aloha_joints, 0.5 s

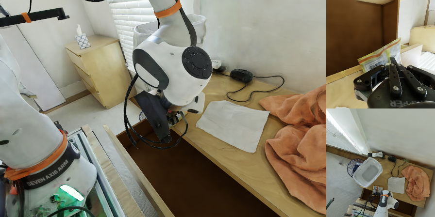R joints -5 11 -6 -153 67 137 -69, 357 32 24, 5 61 -79, 6 79 61, 0. Camera 120 -385 423, 40 68 -61, 79 -60 -15
[-0.092, 0.196, -0.106, -2.678, 1.166, 2.388, -1.207, 0.00]

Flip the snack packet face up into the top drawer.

[-0.102, 0.191, -0.106, -2.709, 1.196, 2.389, -1.243, 0.01]
